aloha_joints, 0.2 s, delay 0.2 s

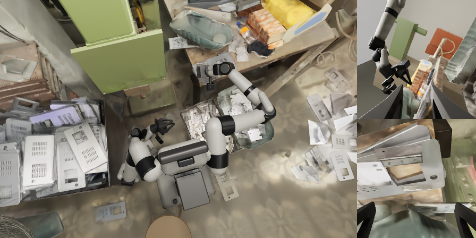R joints -31 73 -23 -117 -58 -47 -54, 483 -287 121, 43 -6 -90, 17 99 1, 88. L joints 20 36 -16 -110 -54 -79 5, 241 -5 70, -2 -95 32, -37 -29 -88, 30. Camera -88 42 1302, 27 -7 -96, -26 -97 0
[0.349, 0.632, -0.277, -1.927, -0.937, -1.375, 0.086, 0.33, -0.533, 1.278, -0.409, -2.039, -1.013, -0.820, -0.951, 0.98]

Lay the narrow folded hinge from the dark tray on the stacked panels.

[0.349, 0.632, -0.277, -1.927, -0.937, -1.375, 0.086, 0.34, -0.516, 1.366, -0.420, -2.117, -0.973, -0.776, -0.938, 1.00]
